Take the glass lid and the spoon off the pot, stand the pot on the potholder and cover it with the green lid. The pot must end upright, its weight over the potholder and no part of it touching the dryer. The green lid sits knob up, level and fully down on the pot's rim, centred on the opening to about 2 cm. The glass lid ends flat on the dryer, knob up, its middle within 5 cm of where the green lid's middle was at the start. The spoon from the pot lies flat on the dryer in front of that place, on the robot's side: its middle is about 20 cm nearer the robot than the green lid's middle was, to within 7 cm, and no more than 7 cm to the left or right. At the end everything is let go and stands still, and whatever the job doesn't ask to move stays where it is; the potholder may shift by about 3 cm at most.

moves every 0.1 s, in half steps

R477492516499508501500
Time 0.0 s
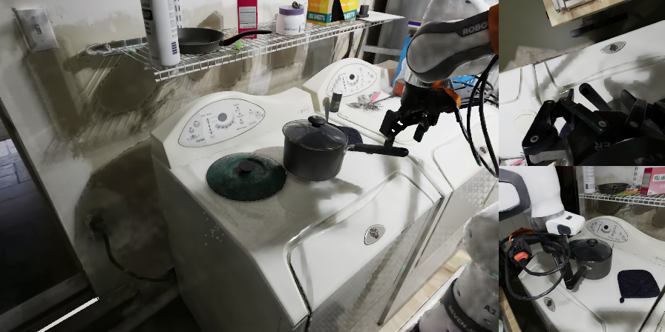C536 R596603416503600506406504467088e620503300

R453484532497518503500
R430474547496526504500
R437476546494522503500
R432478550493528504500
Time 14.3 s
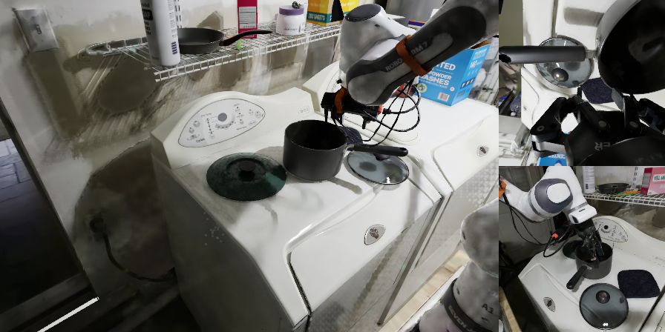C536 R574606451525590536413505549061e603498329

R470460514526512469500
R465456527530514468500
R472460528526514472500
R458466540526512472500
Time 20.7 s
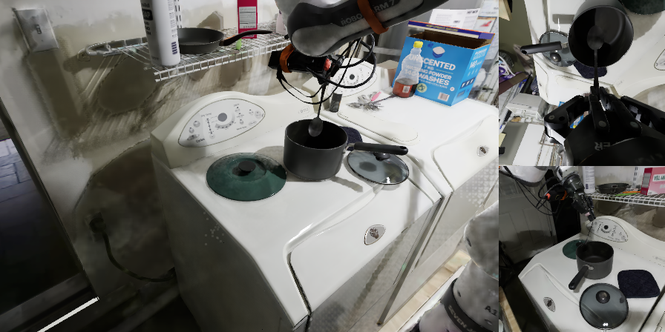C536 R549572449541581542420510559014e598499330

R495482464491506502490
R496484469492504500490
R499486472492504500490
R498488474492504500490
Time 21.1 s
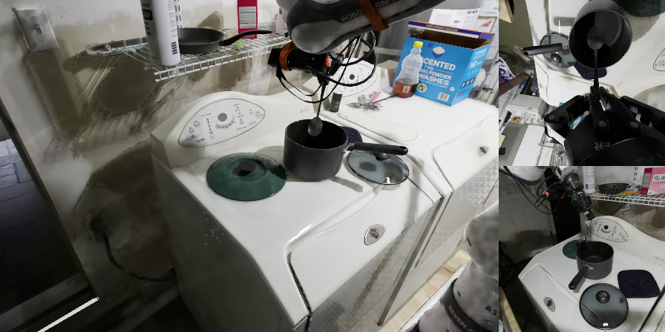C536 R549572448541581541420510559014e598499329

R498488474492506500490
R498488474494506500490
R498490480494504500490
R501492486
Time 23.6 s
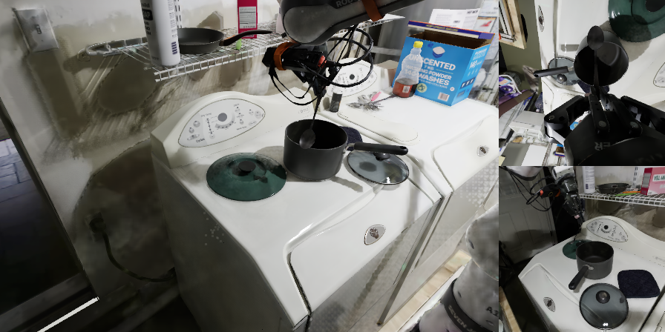C536 R544577436534591526423511563014e598498328

R494542454484510528490
R495544462486510529490
R492552461483512535490
R490562456478514539490
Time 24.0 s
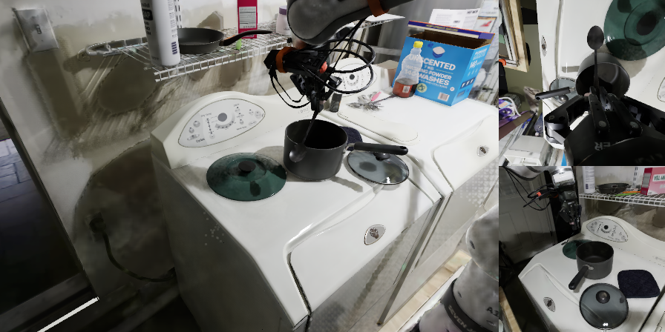C536 R542585430521597512426507567014e600498327

R490568456475516541490
R490570456475518541490
R490572456477518543490
R488574454477518543490
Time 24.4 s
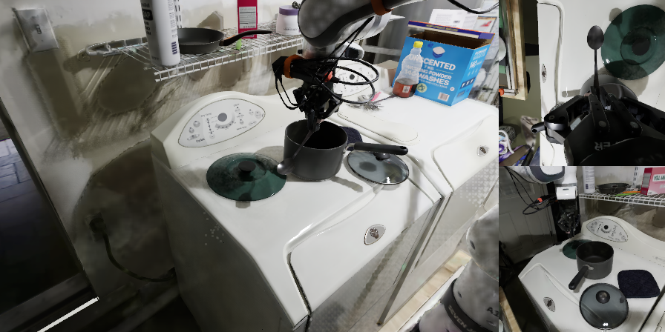C536 R539596423500600495431504572014e601498328

R487578453477518540490
R493556466486514529490
R492560467489514524490
R486566464490512522490
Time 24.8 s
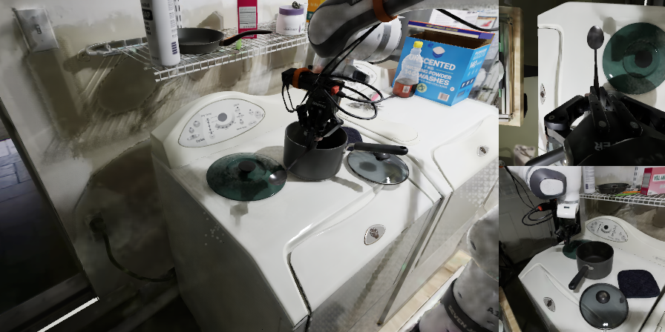C536 R538605417484597484435502576014e602498329

R485578457486512523490
R490564468491510517490
R493570471495508510490
R493574471501506504490
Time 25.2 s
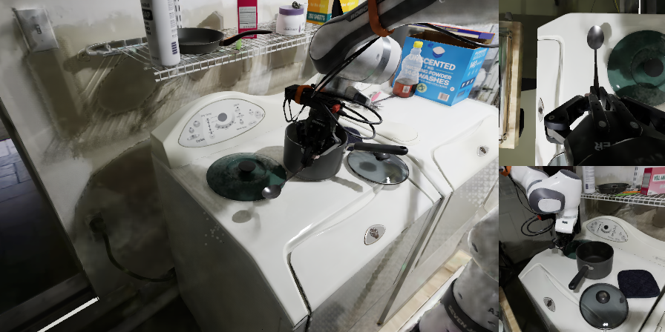C536 R535615411476595478437502578014e602498330

R489582464503506503490
R493566471504504502490
R494570473503504500490
R495576477506504500490
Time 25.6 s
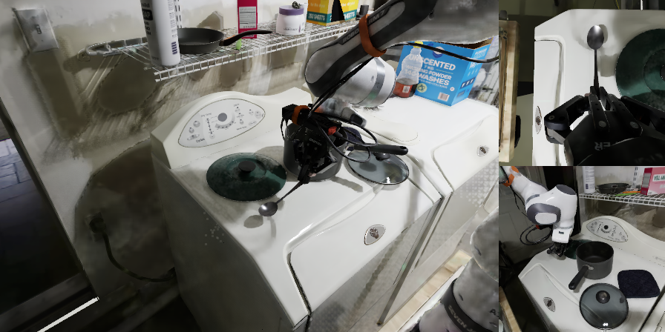C536 R534625406475594478438501578014e600499333

R494582478506504500490
R497570484
R500552492
R503538500
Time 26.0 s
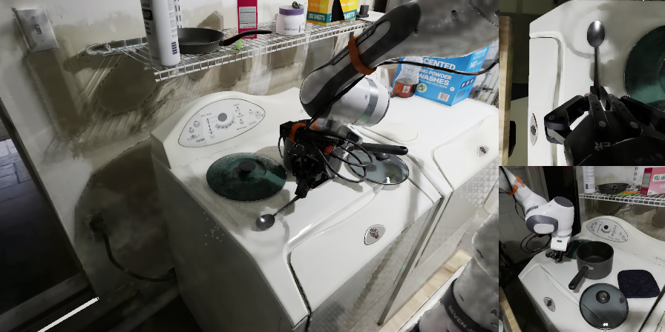C536 R533634403474594479438501578014e598499336

R503534503
R504530502
R503530500
R503526500
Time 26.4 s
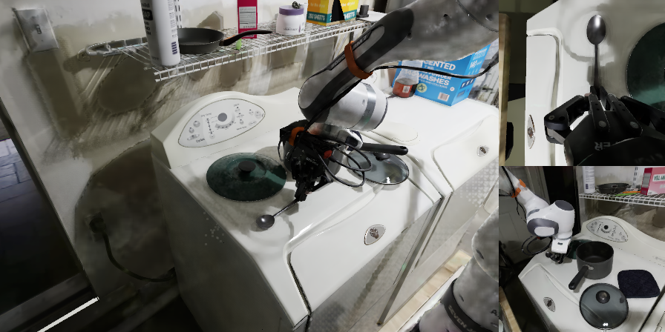C536 R533637403474594479438501578014e596500338

R503522500
R504518499501504499523
R504514499501504499523
R503512500504504499523
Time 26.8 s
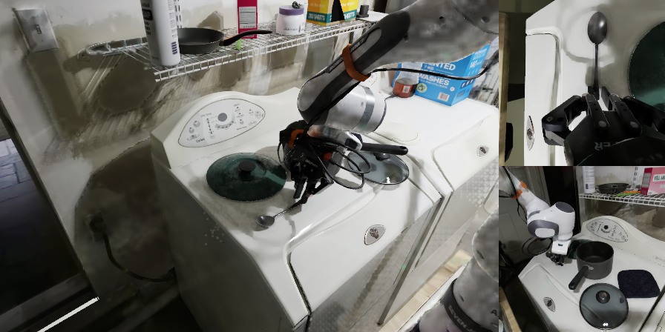C536 R533638403474594478438501579022e596500339

R503508500504504499514
R501506501504504499505
R503506500
R503504500
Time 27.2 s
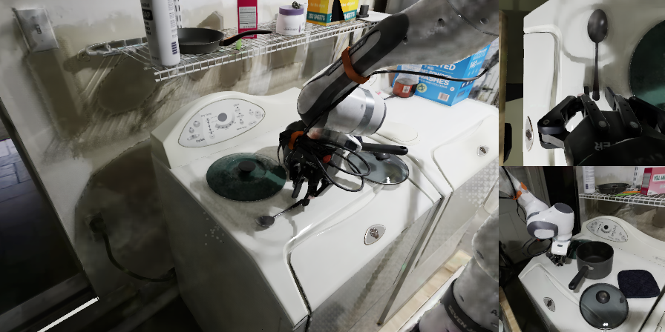C536 R533639403474595480439500579037e596500340

hold
hold
hold
hold
hold
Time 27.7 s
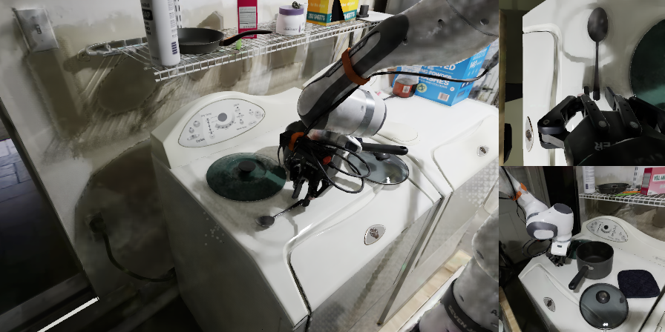C536 R533640403474595481439500579037e596500339

R510452505500502497500
R519406512502502496500
R540368523508504488509
R559344530512506481509
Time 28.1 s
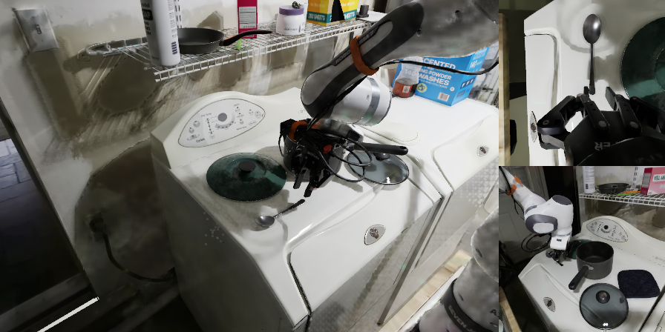C536 R534630406476596484441499581042e599499333

R580344538516508472512
R591354544517510468505
R591388553516510470505
R585420558513510472500
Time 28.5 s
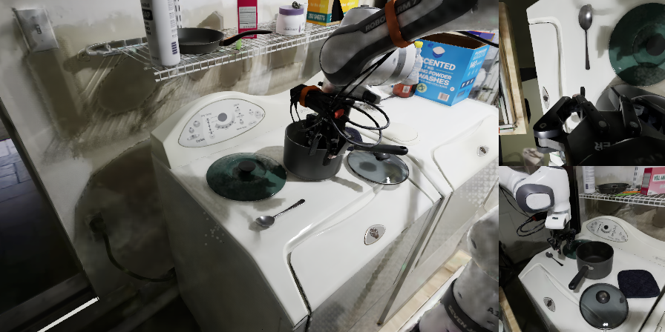C536 R545610414487599495445497584051e606498321

R575450556508508476500
R564472553502504479500
R553484549501502483500
R543490545498502486500
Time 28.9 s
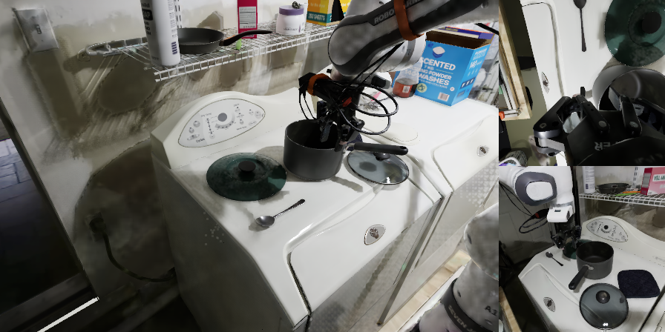C536 R552606421493600500448496585051e606498319

R539494540496502487500
R534496534496500487500
R531496531496500490500
R530496527496500490500
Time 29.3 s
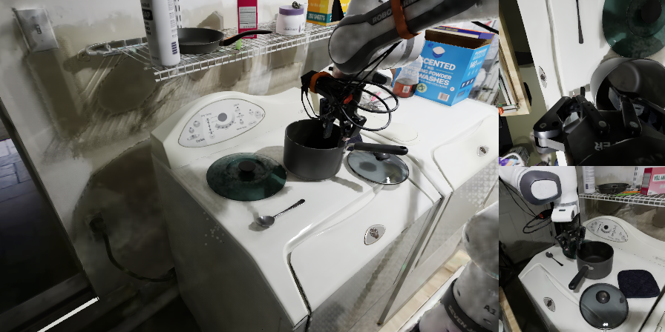C536 R555606425495600502449496586051e605498322

R528494526496500490500
R528494526496500490500
R528494526496500490500
R526496520495500491500
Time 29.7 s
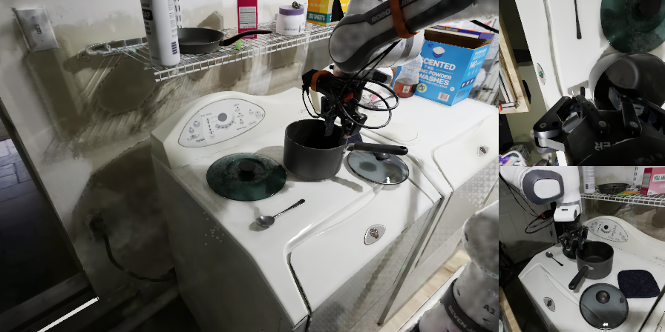C536 R557605428497600502449496586051e604498323

R525496515495500491500
R521496511495498494500
R519496509496498493500
R521494508496498493500
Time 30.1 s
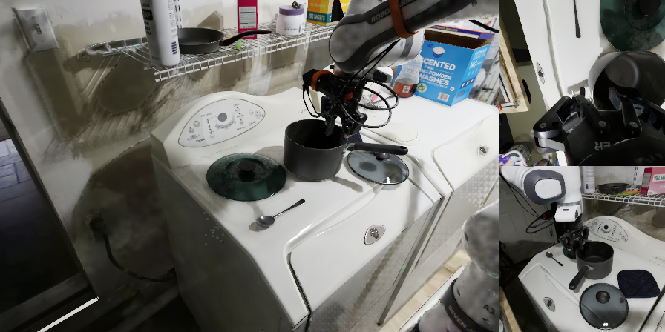C536 R557605429497600502449496586051e604498324

R518494508496498493500
R515496508495498494500
R510498505
R504500504
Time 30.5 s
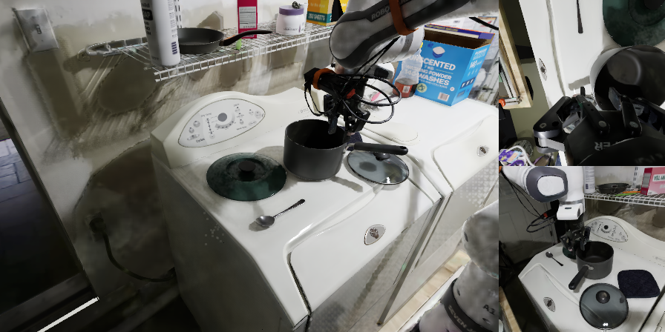C536 R559605430500600500449500586051e604498325

hold
hold
hold
R499500496
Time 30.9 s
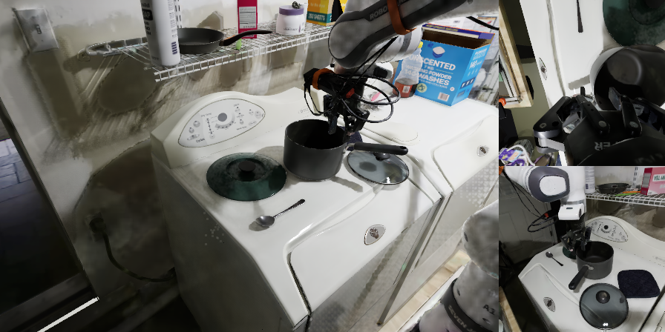C536 R560605430500600500449500586051e604498326

R499498496
R499498496
R499498496
R499498496
R499498496
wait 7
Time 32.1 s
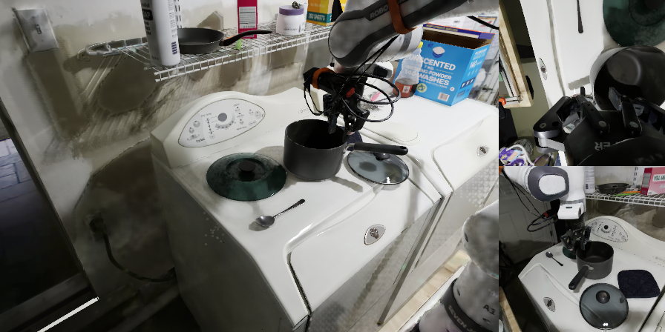C536 R559604430500600500448500586051e604498326

R501504499
R501504499
hold
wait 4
R501530504501500501494
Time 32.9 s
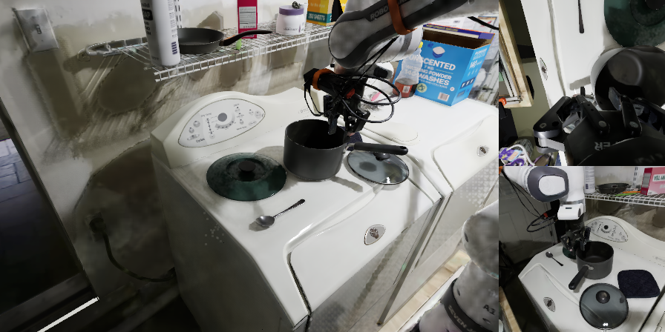C536 R560605429500600499448501586050e604498326

R503560506501500501494
R502588509
R499582511
R498568515
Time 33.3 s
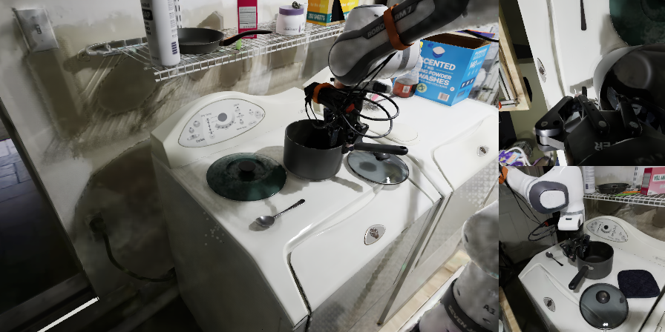C536 R561614428500600499448501586045e603498328

R496552520
R496536520
R496528517
R498520515503500500460
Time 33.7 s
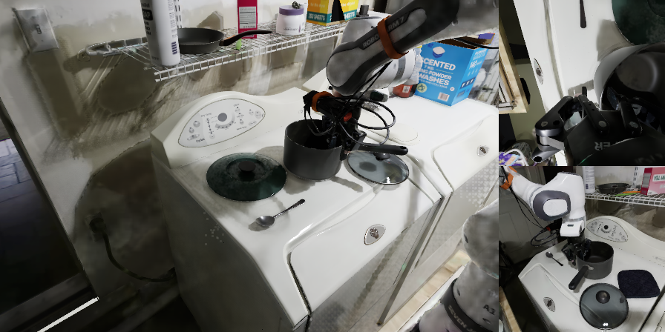C536 R560619429500600499448501586044e602498331

R498514515503500500460
R498510515503500500460
R498510515503500500467
R498510515503500500477
